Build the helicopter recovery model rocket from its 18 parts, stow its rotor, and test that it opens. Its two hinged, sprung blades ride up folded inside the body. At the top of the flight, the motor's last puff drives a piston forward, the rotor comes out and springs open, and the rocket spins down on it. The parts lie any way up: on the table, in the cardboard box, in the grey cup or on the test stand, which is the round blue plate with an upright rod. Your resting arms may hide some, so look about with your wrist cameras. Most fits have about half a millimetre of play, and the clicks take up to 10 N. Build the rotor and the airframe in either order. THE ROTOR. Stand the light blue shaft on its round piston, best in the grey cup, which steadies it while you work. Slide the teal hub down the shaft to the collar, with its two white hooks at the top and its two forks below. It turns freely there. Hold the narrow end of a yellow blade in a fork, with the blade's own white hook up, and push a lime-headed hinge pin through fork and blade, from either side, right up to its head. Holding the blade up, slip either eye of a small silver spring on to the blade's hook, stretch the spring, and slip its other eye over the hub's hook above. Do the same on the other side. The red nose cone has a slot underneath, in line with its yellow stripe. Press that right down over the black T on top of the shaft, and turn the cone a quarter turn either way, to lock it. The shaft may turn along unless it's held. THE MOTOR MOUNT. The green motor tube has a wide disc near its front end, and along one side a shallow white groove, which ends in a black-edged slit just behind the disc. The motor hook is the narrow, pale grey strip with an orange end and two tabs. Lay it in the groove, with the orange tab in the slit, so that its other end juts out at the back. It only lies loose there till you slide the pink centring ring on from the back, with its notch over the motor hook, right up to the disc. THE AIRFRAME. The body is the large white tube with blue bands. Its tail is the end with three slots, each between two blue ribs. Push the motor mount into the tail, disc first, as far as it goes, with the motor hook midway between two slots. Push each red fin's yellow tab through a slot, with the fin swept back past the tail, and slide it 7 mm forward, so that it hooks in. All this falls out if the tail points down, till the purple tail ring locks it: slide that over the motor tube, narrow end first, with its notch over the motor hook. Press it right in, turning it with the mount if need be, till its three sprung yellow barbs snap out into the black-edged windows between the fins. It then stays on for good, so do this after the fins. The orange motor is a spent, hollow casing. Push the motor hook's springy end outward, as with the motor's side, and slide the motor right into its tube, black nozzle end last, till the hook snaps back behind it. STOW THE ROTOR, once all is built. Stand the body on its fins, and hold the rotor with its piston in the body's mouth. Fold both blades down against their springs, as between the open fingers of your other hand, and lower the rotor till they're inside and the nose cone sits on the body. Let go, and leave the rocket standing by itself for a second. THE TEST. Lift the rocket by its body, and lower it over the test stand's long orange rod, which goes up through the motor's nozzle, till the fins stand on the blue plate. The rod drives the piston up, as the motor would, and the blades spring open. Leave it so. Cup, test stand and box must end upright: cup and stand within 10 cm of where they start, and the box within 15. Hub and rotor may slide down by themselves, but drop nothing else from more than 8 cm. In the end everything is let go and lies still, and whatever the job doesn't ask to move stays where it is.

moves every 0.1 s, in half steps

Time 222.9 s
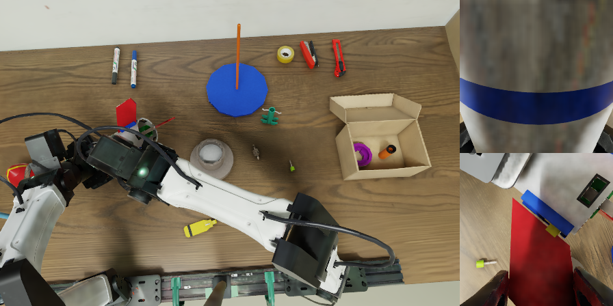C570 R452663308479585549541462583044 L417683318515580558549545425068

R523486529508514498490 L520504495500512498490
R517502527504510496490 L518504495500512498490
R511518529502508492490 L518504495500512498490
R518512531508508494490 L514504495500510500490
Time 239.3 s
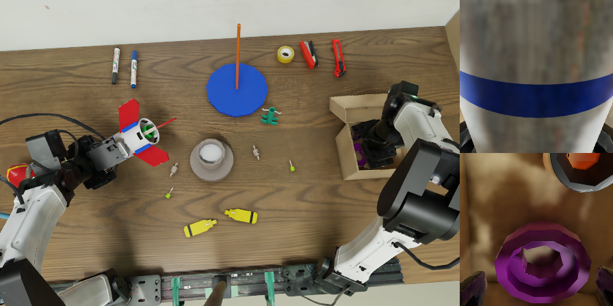C570 R592697324502600499526499403075 L417683318516580558548545425069

R500524494
R500524494
R500524494
R500524494
R500524494
R500524494
R500524494496502500460
R500524494496502500460
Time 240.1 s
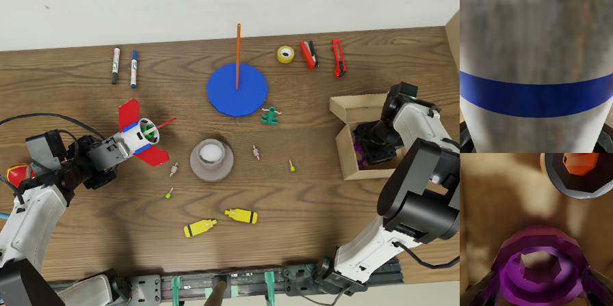C570 R592698323504600498526497403046 L417683318516580558548545425069

R498518496496502502460
R494518504500502502464
R492516506500500504475
R500500500500500500500
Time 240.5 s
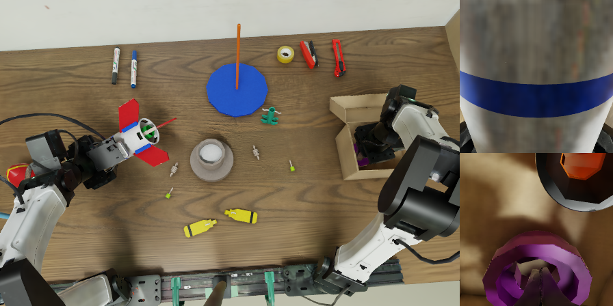C570 R592700323502600498525497403000 L417683318516580558548545425069

R500500500500500500500
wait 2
R505470512506500496540
R511442525512500493540
R511424523512500493540
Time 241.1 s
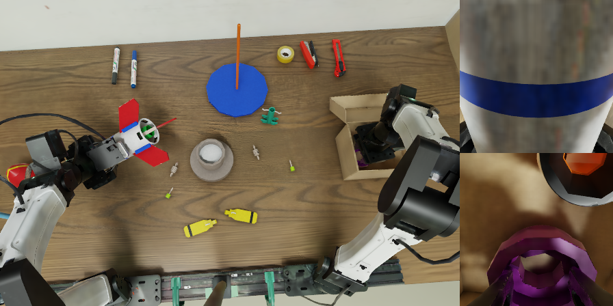C570 R592699323502600497525497403039 L417683318516580558548545425069

R513412523512500493539
R511412519512500493535
R509424516508500494510
R505442510506500496500
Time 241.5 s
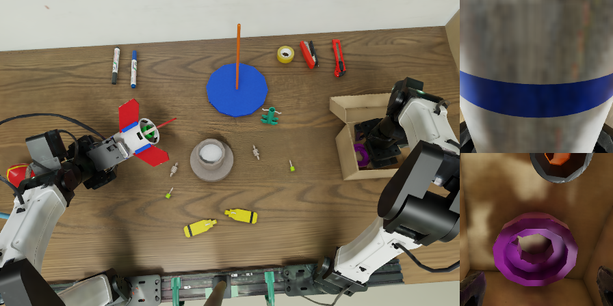C570 R592693323501600495525495403076 L417683318516580558548545425069

R507454512506500494500
R505464510506500496500
R507464512508500494500
R509464516510500495500
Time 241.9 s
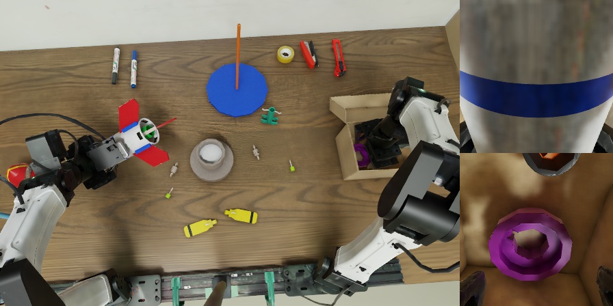C570 R591692322500600494525494403076 L417683318516580558548545425069

R509464516510500495500
R509464516510500495500
R509464516510500495500
R509464516510500495500
R507466516510500495500
R507472512508500494500
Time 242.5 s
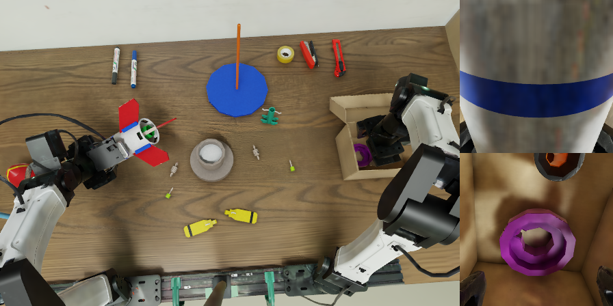C570 R592689323502600497525497403076 L417683318516580558548545425069

R504486506
hold
hold
hold
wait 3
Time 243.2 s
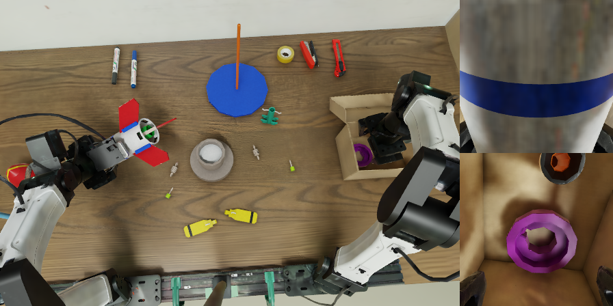C570 R592687324503600499525498403076 L417683318516580558548545425069

hold
hold
R492516492496502502500
R485530485492504504500
R483548479488512505500
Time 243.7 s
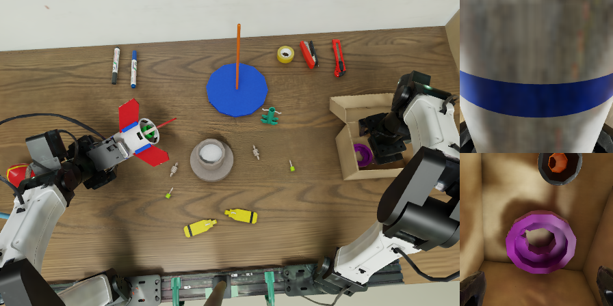C570 R592688324503600498524498403076 L417683318516580558548545425069

R481564473486518507500
R483566477486522507500
R483566477486522507500
R485562479488516507500
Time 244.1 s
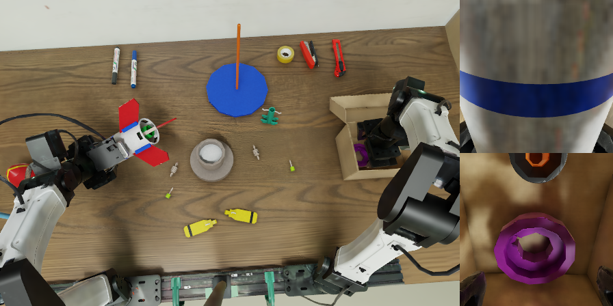C570 R592692322502600496514496401076 L417683318516580558548545425069

R485560479490510505500
R485558481490504505500
R485556479490502505500
R487550485492496506500
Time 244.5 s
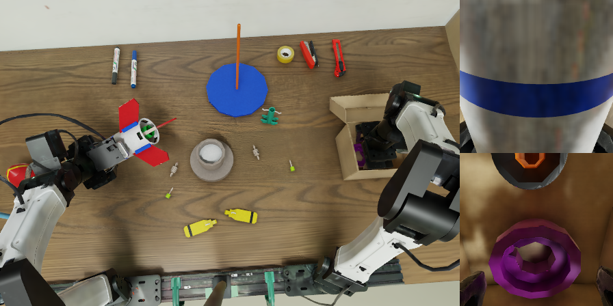C570 R592696322502600497511496401076 L417683318516580558548545425069

R489546489494492504500
R490540493496488504500
R490538493496484504500
R491534489494486504500
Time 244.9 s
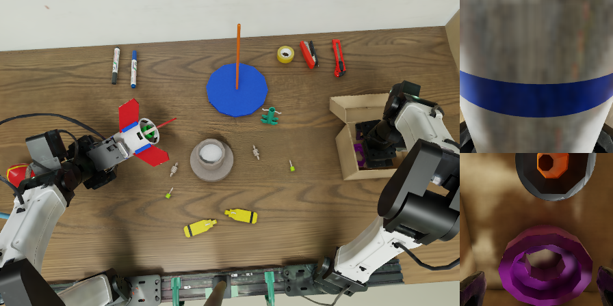C570 R593697324503600500513499401076 L417683318516580558548545425069

R493530488494488504500
R491530486492492504500
R491530486492494504500
R491530486492494504500
